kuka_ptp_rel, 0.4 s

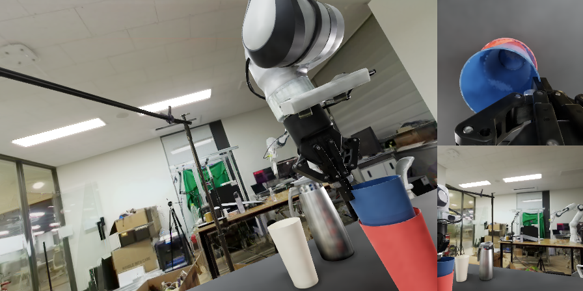R joints 15 2 11 -142 -5 140 30, 407 190 204, -4 -11 -99, -1 99 -11, 3. Camera 18 389 272, 98 -4 21, 3 -95 -32

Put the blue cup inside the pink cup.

PTP_REL {A1 0.10, A2 2.23, A3 -0.30, A4 0.03, A5 -1.16, A6 1.78, A7 1.04}
GRIP(0.3)
